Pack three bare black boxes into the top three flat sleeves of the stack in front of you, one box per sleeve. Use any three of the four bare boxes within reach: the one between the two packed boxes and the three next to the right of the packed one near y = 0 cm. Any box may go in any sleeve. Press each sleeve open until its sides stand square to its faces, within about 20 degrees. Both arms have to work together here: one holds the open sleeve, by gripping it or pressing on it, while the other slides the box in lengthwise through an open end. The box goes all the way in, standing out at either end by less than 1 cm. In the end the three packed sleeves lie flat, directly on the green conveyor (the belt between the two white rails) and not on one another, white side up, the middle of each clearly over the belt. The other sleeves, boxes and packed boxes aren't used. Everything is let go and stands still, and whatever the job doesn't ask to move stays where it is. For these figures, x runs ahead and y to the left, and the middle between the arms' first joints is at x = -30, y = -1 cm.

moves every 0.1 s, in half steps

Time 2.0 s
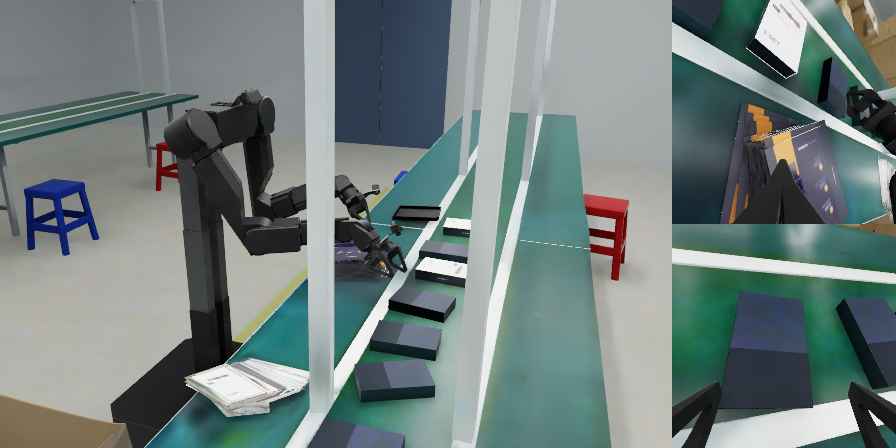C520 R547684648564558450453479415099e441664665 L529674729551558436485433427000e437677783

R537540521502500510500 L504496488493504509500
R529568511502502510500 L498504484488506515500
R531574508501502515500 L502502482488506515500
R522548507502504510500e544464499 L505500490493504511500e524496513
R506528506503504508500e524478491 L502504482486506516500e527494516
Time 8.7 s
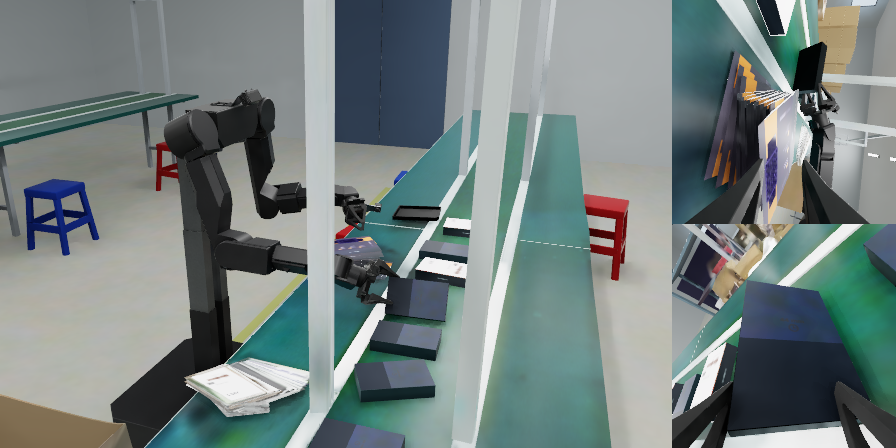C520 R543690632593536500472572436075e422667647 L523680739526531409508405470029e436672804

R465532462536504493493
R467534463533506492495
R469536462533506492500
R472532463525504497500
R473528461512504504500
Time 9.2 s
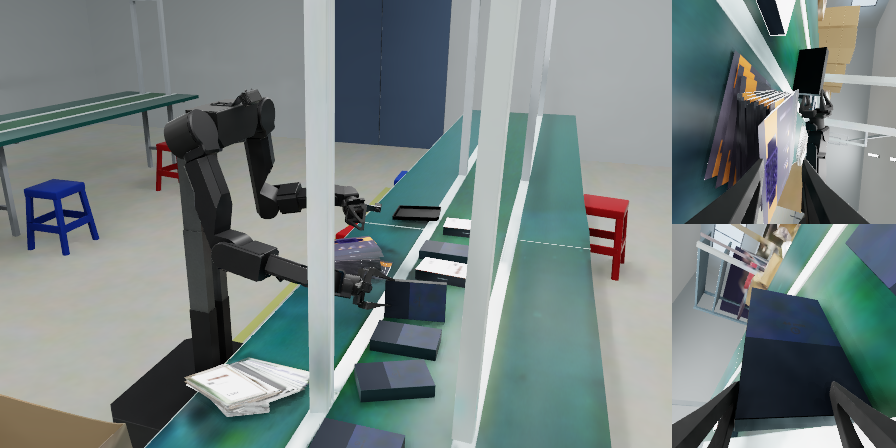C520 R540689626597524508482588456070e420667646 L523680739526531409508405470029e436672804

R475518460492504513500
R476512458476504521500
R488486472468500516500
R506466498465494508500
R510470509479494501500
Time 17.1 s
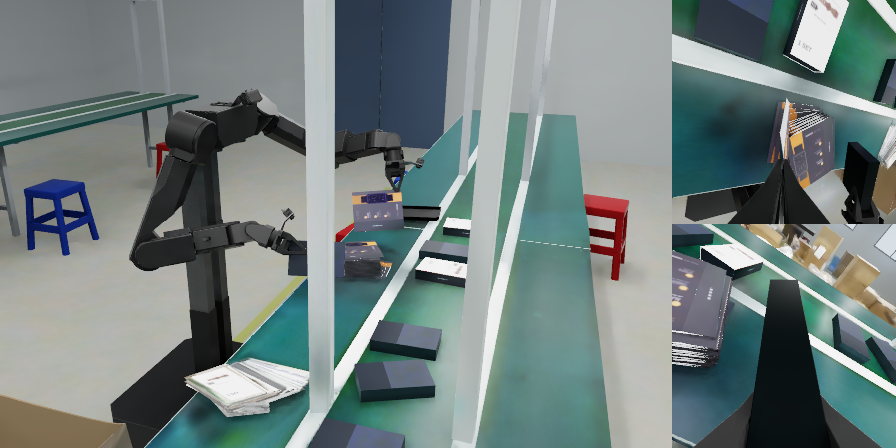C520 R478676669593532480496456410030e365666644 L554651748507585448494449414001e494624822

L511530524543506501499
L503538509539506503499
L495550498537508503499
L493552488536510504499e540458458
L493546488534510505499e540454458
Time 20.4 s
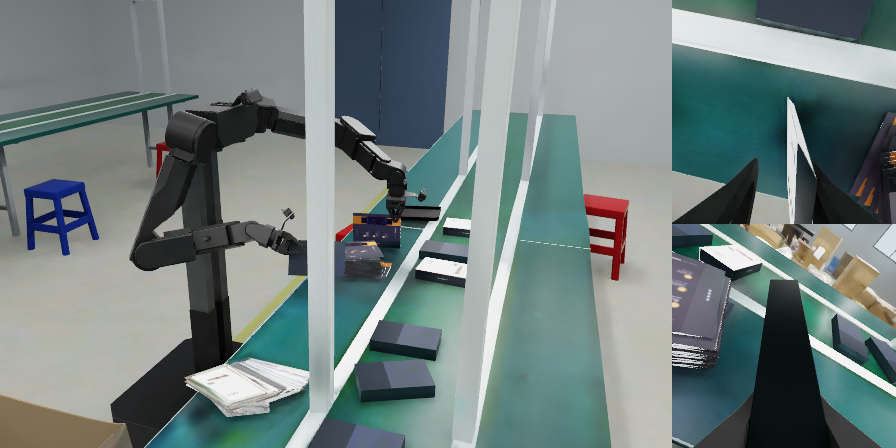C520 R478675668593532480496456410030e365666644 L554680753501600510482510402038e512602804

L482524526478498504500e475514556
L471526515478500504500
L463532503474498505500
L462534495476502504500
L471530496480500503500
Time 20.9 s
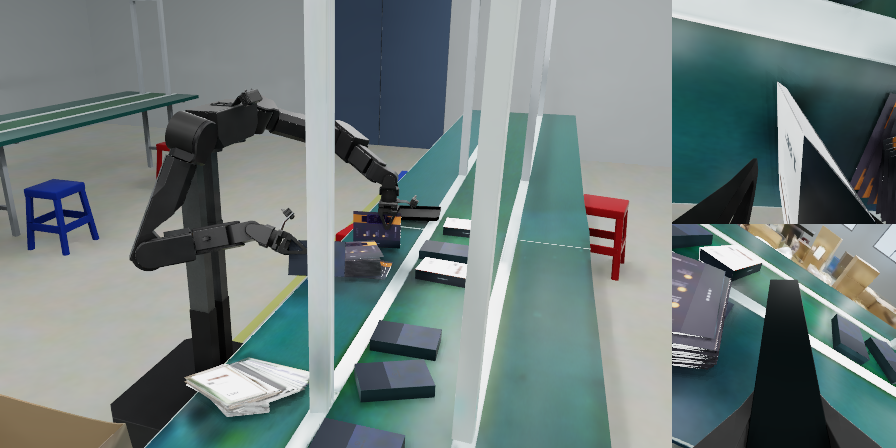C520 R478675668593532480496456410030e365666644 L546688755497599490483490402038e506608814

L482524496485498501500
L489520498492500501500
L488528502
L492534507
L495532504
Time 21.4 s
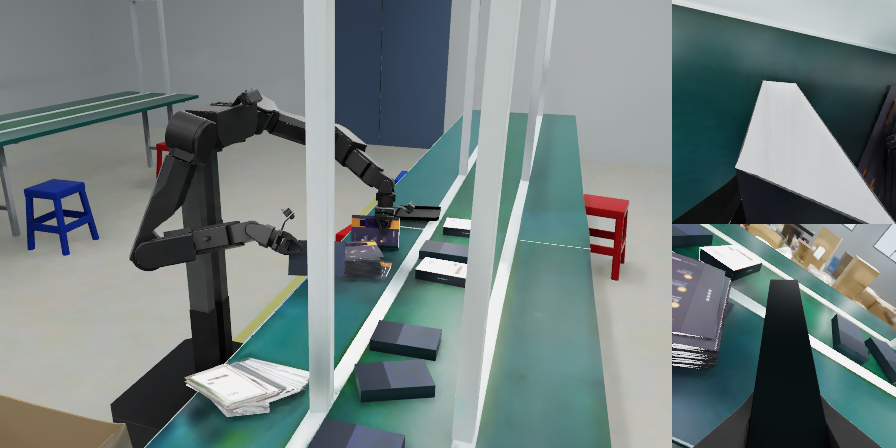C520 R478675668593532480496456410030e365666644 L544694755497599484482484403038e504612816

L499530503
L501526496
L500522494
L501514496500498500493
L501512496500498500493
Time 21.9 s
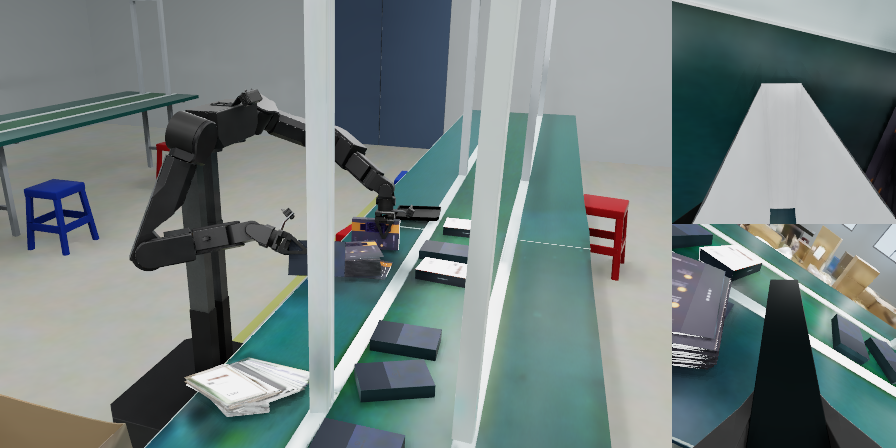C520 R478675668593532480496456410030e365666644 L544697754497599484482483403036e504614815

L499512496500498500495
L497512499
L497500499
L496488499
L496446499
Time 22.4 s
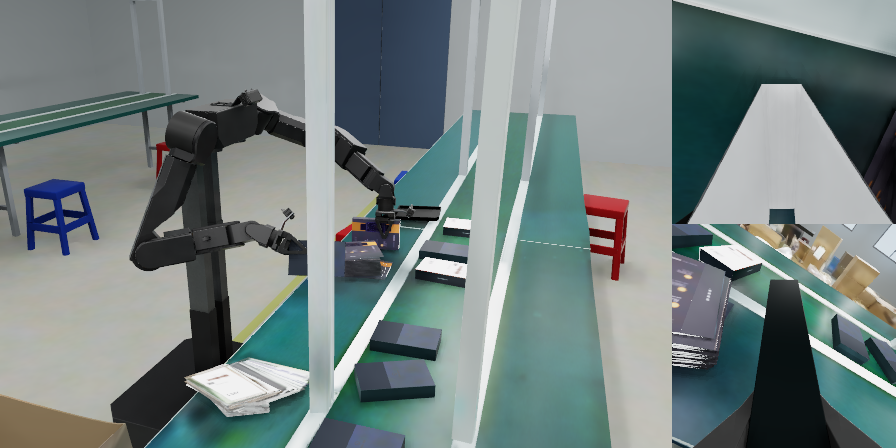C520 R478675668593532480496456410030e365666644 L544696754498599484483484403035e504614815

L501404497
L535390466493502492500
L558402437489502487500e520478474
L545438418488500491500e522504456
L533456414489500493500
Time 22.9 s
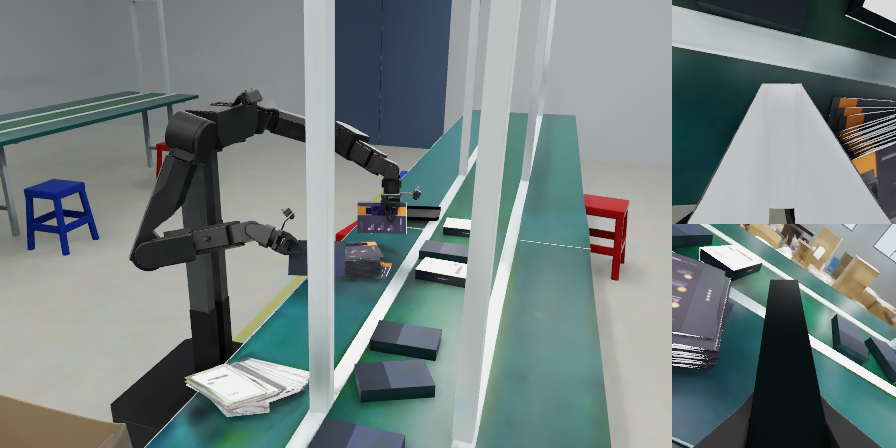C520 R478675668593532480496456410030e365666644 L549678744500598481482481404035e507608812

L528464430492498495500
L531462432491496493500
L526466425491498493500
L517474417491500493500
L512478417491498493500
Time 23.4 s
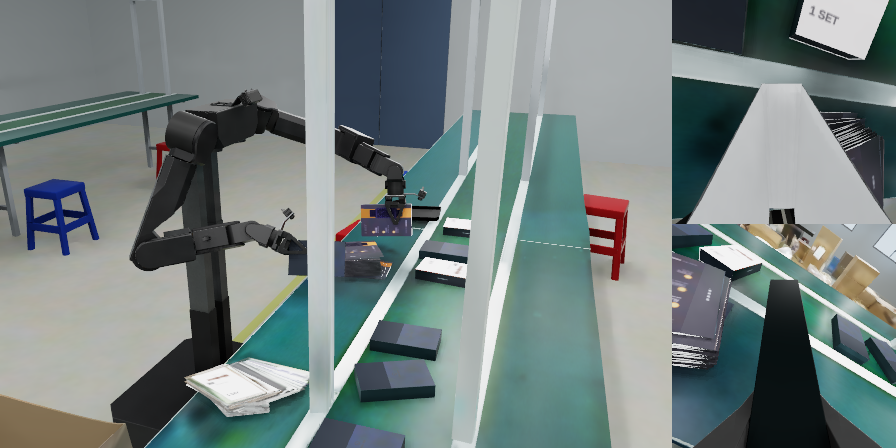C520 R478675668593532480496456410030e365666644 L552674727503597476482476404035e511610800

L513476419491498493500
L514476421491498493500
L515476418491498493500e509518442
L513476419491498493500e506518440
L506482417489498498500
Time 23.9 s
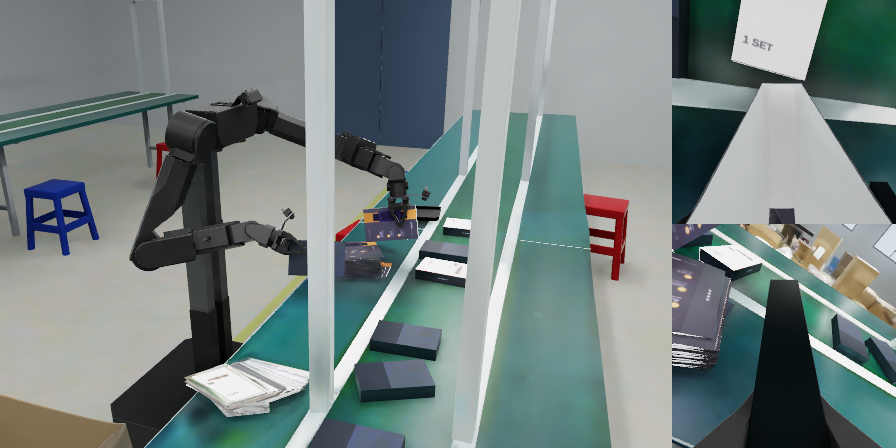C520 R478675668593532480496456410030e365666644 L553670708509595469481471406035e514613787

L504490422492498496500
L509486424492496495500
L506484421492498495500
L502486423492498495500
L498488424492496495500
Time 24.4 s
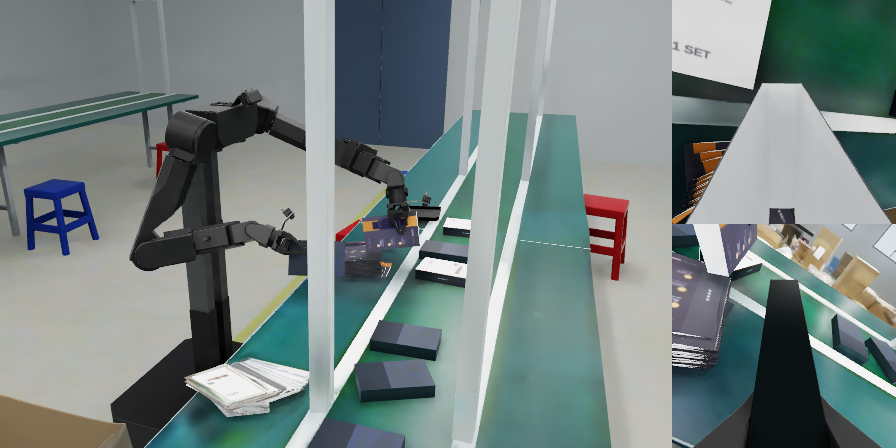C520 R478675668593532480496456410030e365666644 L552669689512593464481466408035e514616772

L496486425492496495500
L490490425492498495500
L484494425492498495500
L482494432492498496500e485522446
L486500456
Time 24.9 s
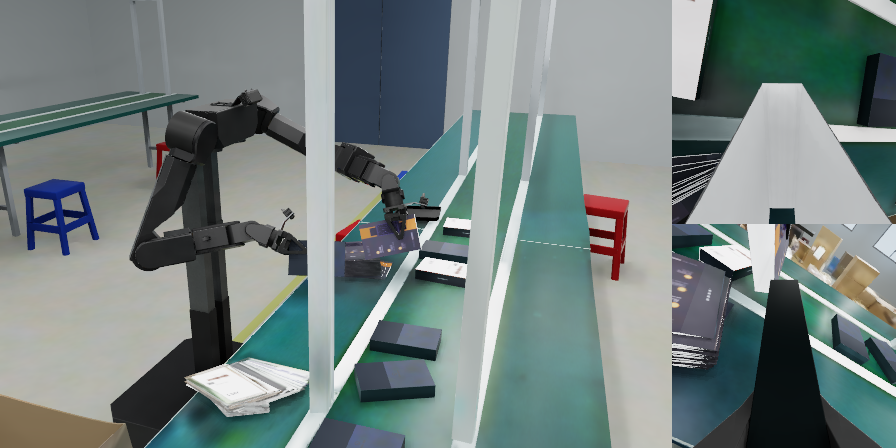C520 R478675668593532480496456410030e365666644 L550667673518589459480463409034e512618760

L485506465496498501500
L492504471
L490500467496498499500
L488498466
L492500477
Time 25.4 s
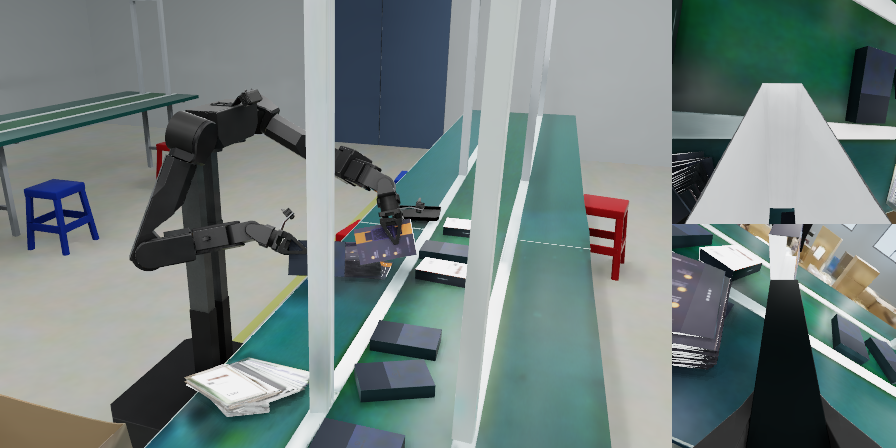C520 R478675668593532480496456410030e365666644 L546668665517589457480460410034e510620754

L498500484497496499500
L498498484
L496500482
L495500481497500499500
L496498484
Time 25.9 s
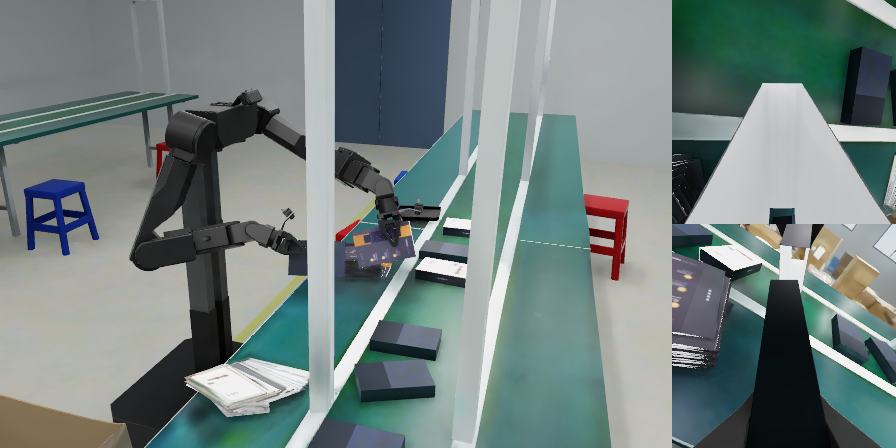C520 R478675668593532480496456410030e365666644 L545668662519588456480460411034e509621751

L499500492
L502498495
L503498497
L503498497
L503498497
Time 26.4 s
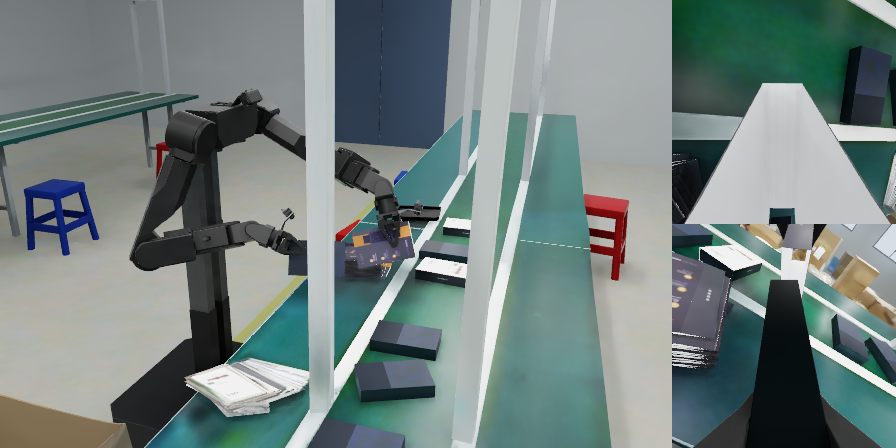C520 R478675668593532480496456410030e365666644 L544668661519588456480460411034e509621750

L503498497
hold
hold
hold
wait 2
R498490501
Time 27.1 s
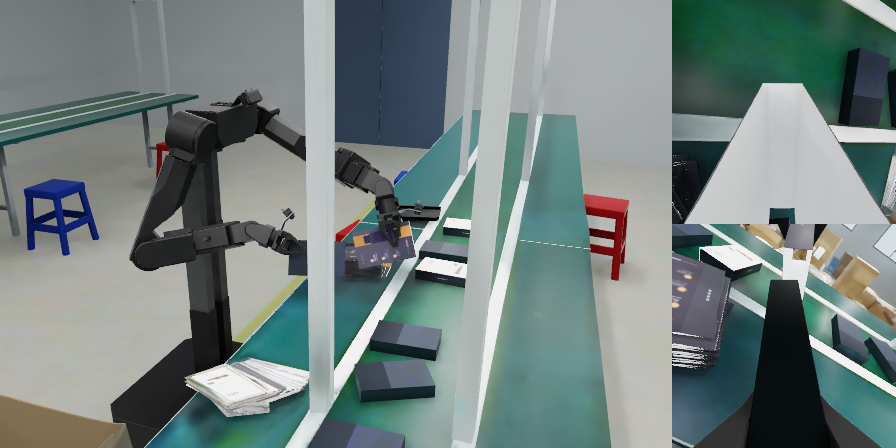C520 R478675668593532480496456410030e366666644 L545668661519588456481459411034e509621750

R496482499501500497490
R521476499
R543480495
R550480492
R543488495
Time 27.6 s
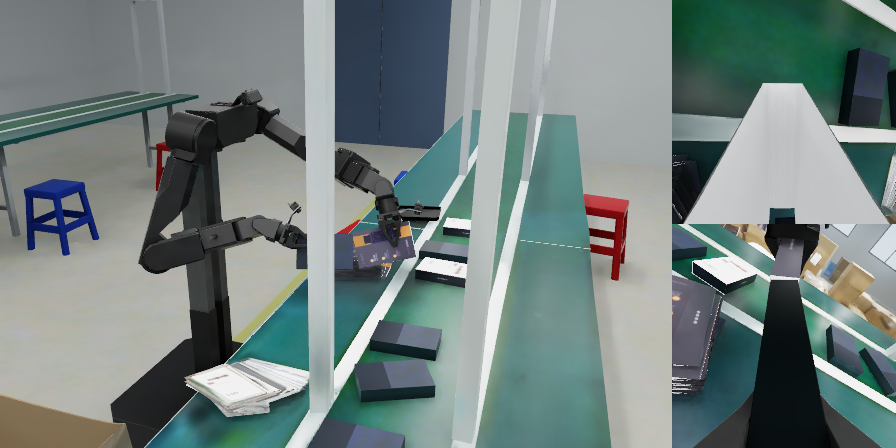C520 R485669667593529480495456411030e372668643 L545668661519588456481459411034e509621750

R521500494
R509500490
R504500488501504502490
R505496485502506499490
R508494499502512495490
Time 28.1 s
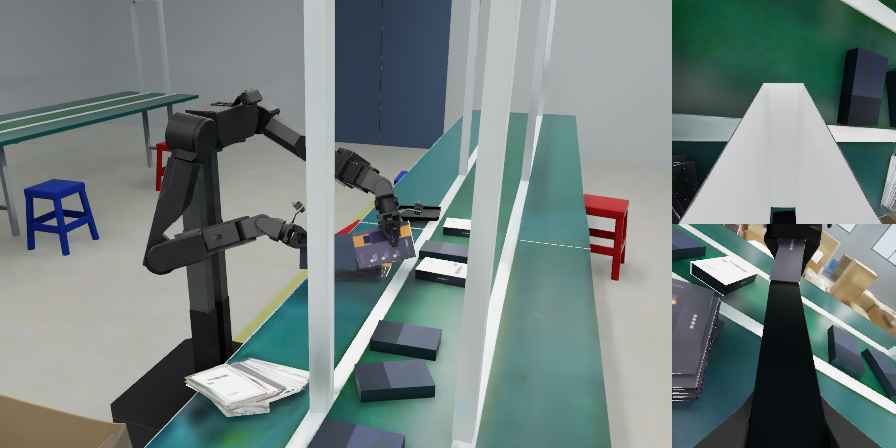C520 R487669666593531480495456410030e374668643 L545668660519588456481459411034e509621750

R511492513504518492490
R512496528509516488490 L502502506
R506500534507512489490 L503504508
R504504524502502487490 L503504508
R506506517502494482490 L503504508
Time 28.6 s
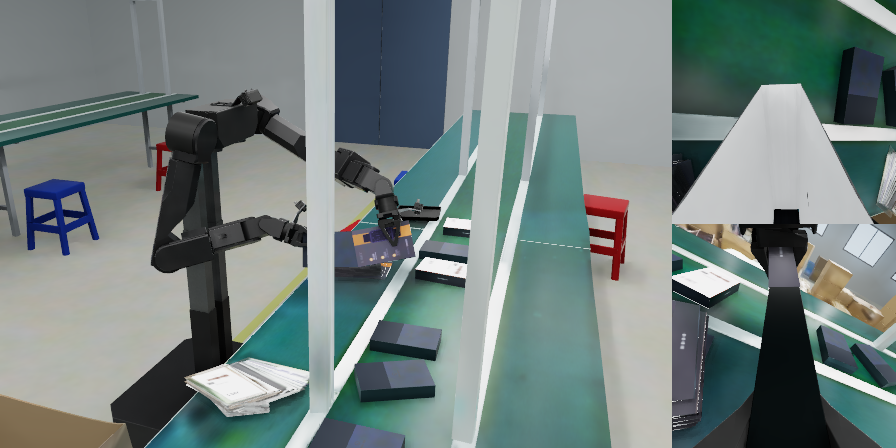C520 R489669669593521469480459411030e375673654 L544667660518587455481458411035e508621749

R509508507498490482490 L502504506
R510510505495488481490
R517508500496488482490
R523508498497490486490
R521502499497494491490
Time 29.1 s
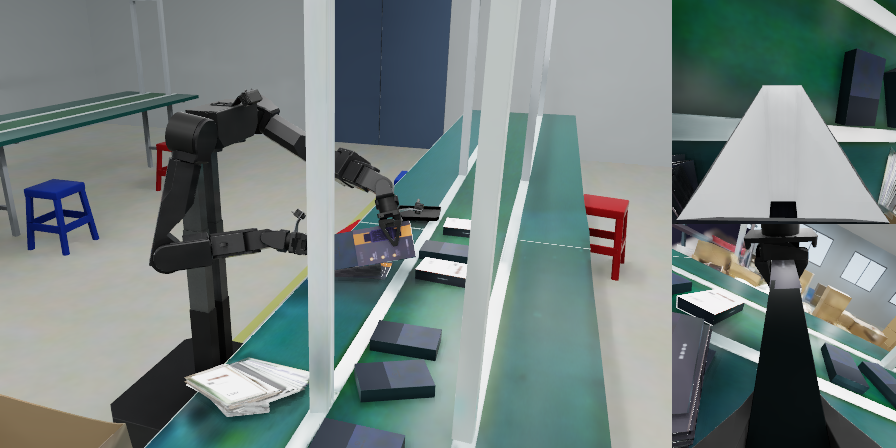C520 R493672668597507476481460410030e376672652 L545667660519587455481458411035e509621750

R519498500498498494490
R518498502
R520496501
R520496501
R520498501
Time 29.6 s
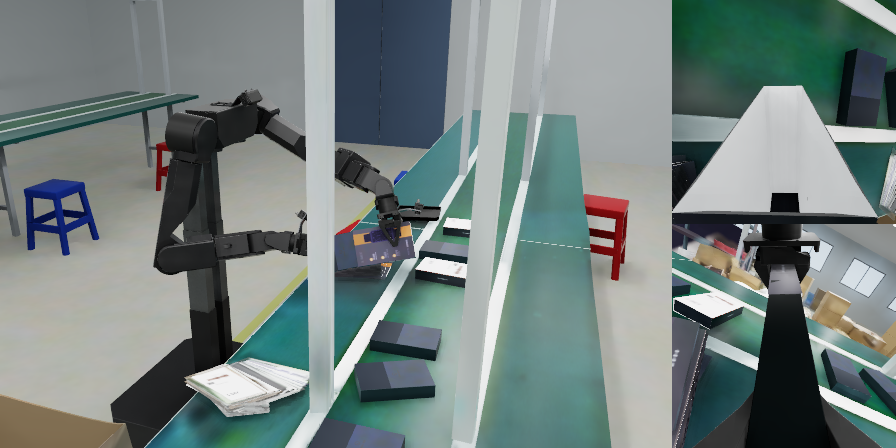C520 R496672667597506477481459411030e379672651 L545667660519587455481459411034e509621750

R520498501
R514498503
R508500504
R504500505
R503500503
R503500503
R503500503
R503500503
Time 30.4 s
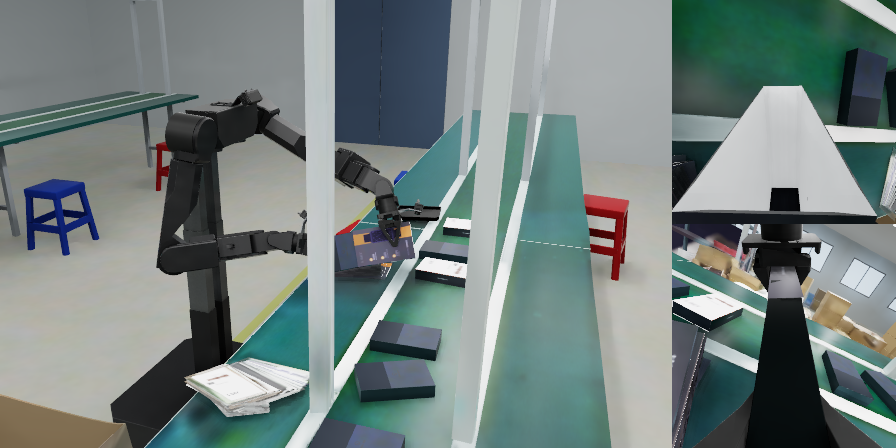C520 R498671667597505477481459411030e380673651 L545668660519587455481459411034e509621750

R503500503
hold
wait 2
R529492498
R558484496
R574478492 L499498498498500501492
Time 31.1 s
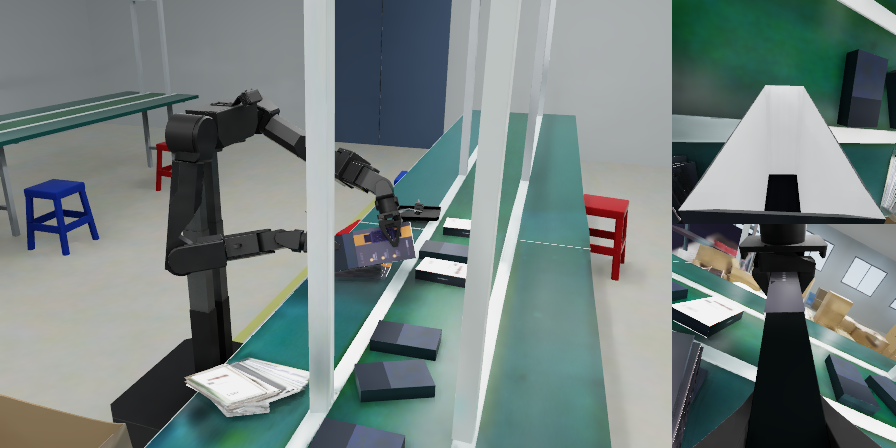C520 R504670667597506477481460410030e386673651 L545668660519587455481459411034e509621750

R571480489 L499498498498500501492
R542486491498500501527 L500498500500500500493
R515494495500500500527
R501502496500500500523
R499510496499502503505 L503494497
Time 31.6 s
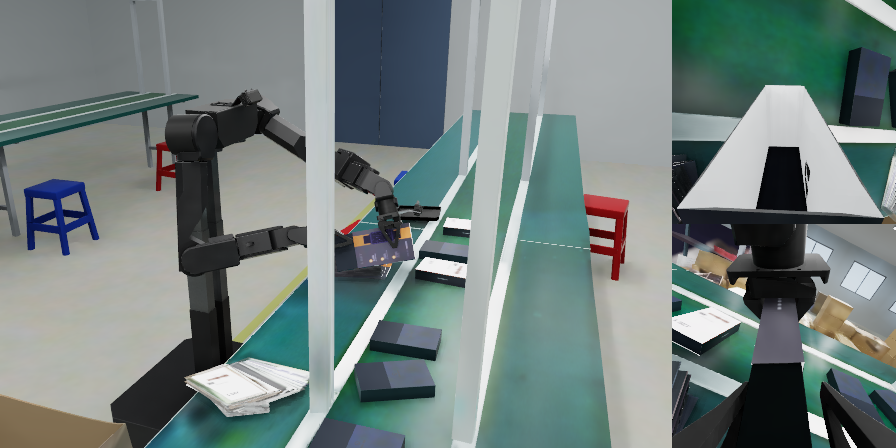C520 R513666667597504478481460410054e396673650 L544669661519588456481459411034e508622750

R523508492 L504492499
R547504489501500504500 L501494497
R565502485 L501496497
R563504481
R554514485499500504500
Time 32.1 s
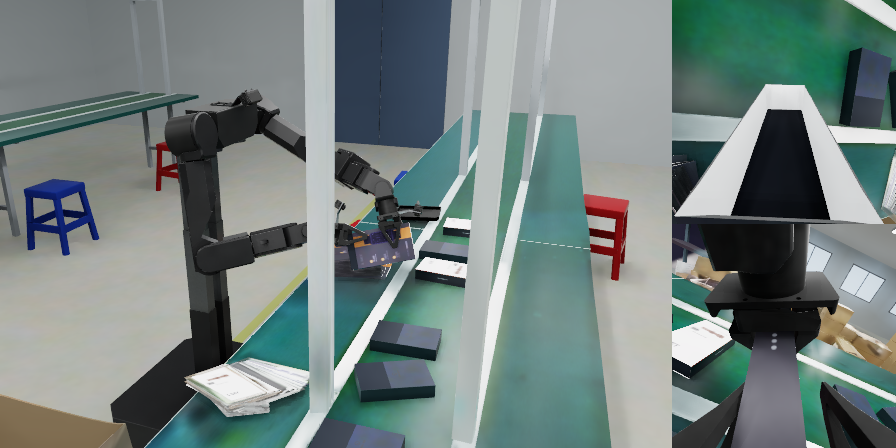C520 R526661666598501479481461410054e407672651 L545669661519588456481459411034e508622750

R544516486
R531522485498502507500
R521522488500502506500
R512520487500502506460 L494498496
R505518483500504506460 L486498490
